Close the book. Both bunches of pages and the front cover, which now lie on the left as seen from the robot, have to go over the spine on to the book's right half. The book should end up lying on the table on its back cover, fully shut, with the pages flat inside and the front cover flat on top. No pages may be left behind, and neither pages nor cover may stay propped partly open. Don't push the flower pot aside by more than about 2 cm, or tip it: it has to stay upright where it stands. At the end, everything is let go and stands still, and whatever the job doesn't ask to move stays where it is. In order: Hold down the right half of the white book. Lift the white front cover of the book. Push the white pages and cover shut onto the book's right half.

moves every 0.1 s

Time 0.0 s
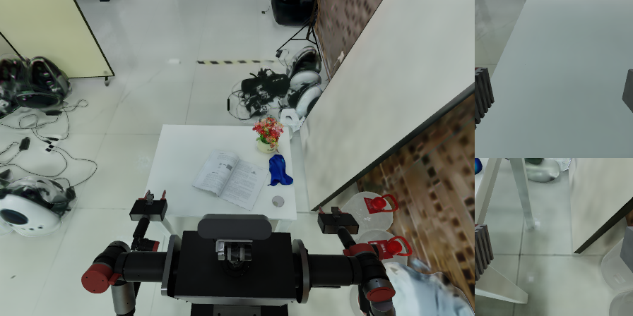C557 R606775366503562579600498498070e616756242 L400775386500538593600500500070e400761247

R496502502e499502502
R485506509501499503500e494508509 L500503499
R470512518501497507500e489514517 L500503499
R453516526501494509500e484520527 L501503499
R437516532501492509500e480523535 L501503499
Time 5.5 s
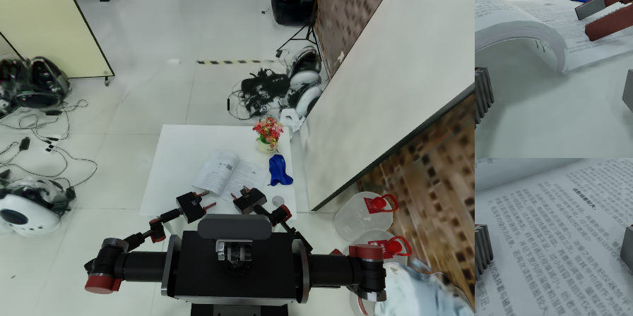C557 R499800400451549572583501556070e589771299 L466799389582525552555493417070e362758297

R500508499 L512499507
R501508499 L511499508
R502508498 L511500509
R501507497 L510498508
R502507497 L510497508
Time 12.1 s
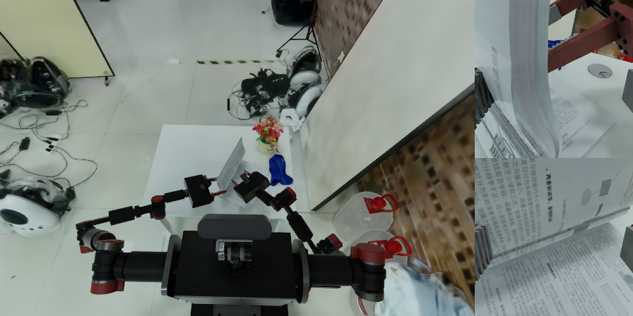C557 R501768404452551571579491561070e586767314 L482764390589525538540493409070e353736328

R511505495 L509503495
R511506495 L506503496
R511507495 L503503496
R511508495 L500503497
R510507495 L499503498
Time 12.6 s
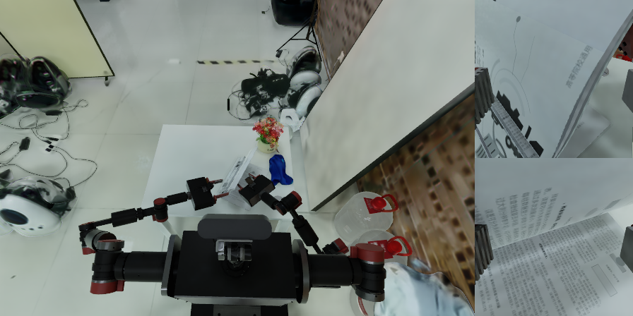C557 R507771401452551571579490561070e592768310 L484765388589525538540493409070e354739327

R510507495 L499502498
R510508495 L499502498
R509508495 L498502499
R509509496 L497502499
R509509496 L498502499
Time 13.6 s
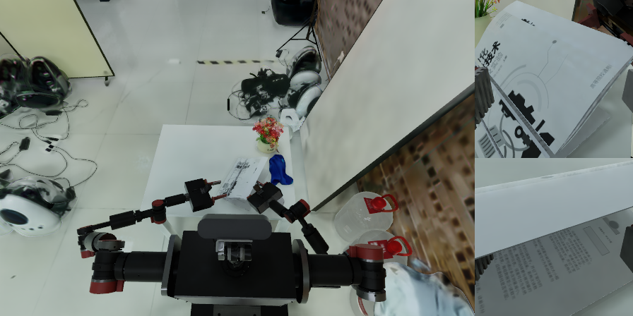C557 R516780397452551571579489561070e602770301 L482767387589525537540493409070e353740324

R507510496 L495502500
R507511496 L494503500
R506512497 L494502500
R506511497 L494502500
R506511496 L494502500
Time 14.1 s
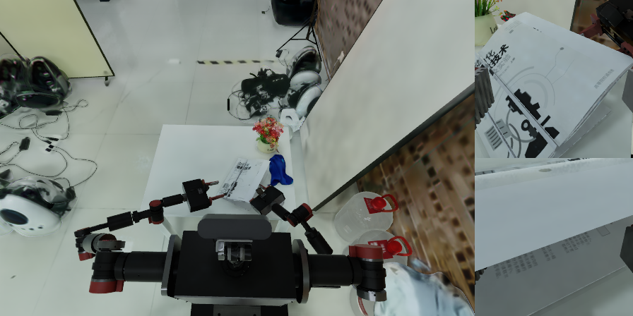C557 R520786395452551571579490561070e607771297 L479768387590524537540493409070e351740322

R506512496 L493502499
R505511497 L494502499
R505512497 L494502500
R505512497 L494502501
R505512496 L494502501
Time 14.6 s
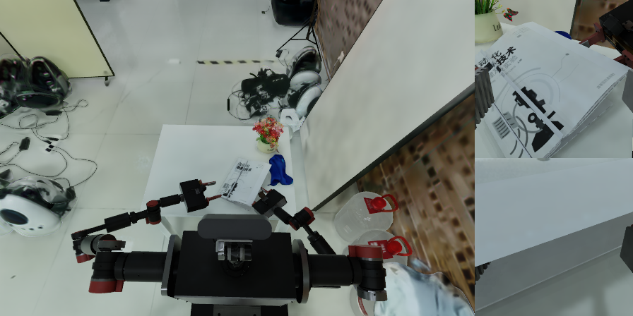C557 R522793393452551571579490561070e611771293 L475769387590524537540493409070e350739320

R505511496 L494502500
R506511496 L495501500
R507510495 L496500501
R508509495 L496500501
R510506494 L496500500
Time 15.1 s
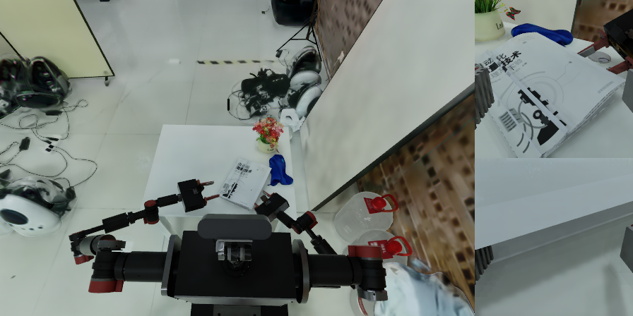C557 R526798390452551571579490561070e615770289 L473769387589524537540493409070e349739319

R510503493 L496500500
R511501493 L497499501
R511500493 L498499501e501503496
R510499492 L497497501e500502496
R509498492 L497497500
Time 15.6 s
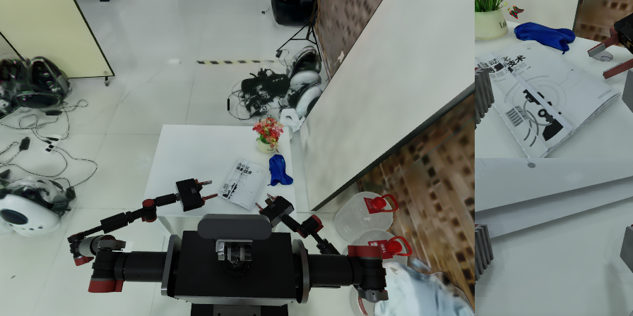C557 R531798386452551571579490561070e620769285 L471769388589525538540493409070e348738317

R506499495 L499498500
R504496496 L499496500
R504492494 L498493500
R504490494 L498492501
R504489494 L498491501
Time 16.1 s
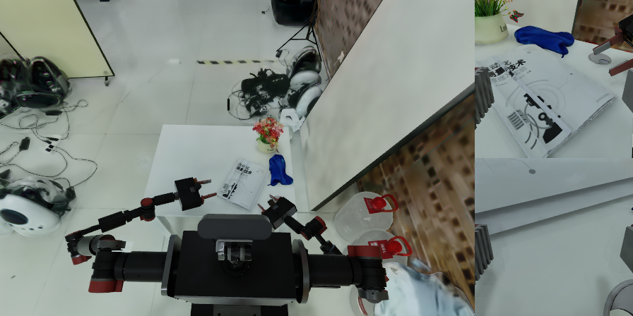C557 R533794384451551571579490561070e623768283 L470765388589525537540493409070e346736318

R503489494 L498491500
R502489494 L498491501
R502488495 L498492501
R501487496 L499492501
R500493498 L500495500
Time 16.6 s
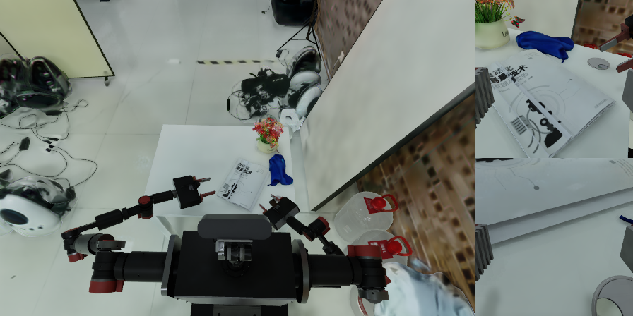C557 R534788381451551571579490561070e623767282 L469761388589525537540493409070e345733319

L500498500
hold
hold
hold
hold
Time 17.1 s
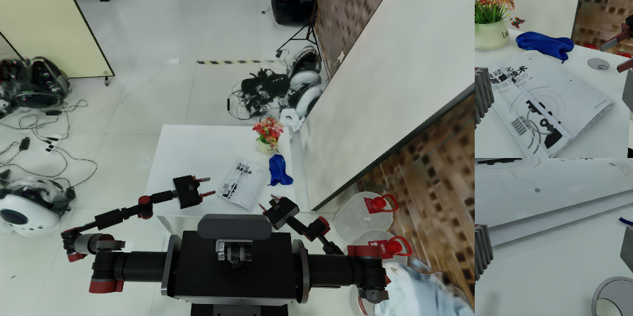C557 R534787381451551571579490561070e623767282 L469761388589525537540493409070e345732319

hold
hold
hold
hold
hold
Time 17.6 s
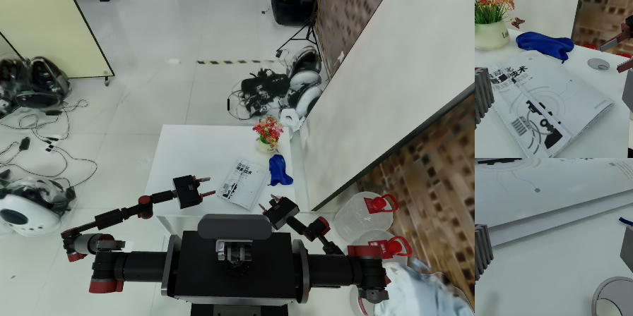C557 R534787381451551571579490561070e623767282 L469761388589525537540493409070e345732319

hold
hold
hold
hold
hold
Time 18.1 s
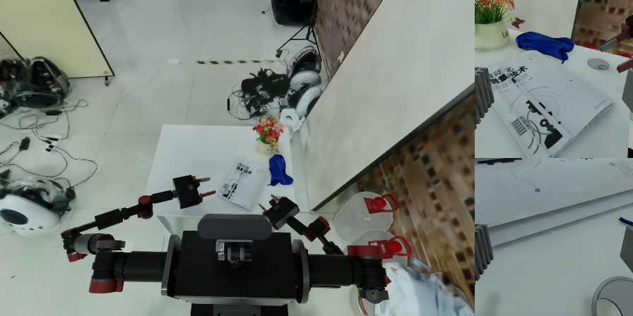C557 R534787381451551571579490561070e623767282 L469761388589525537540493409070e345732319

done
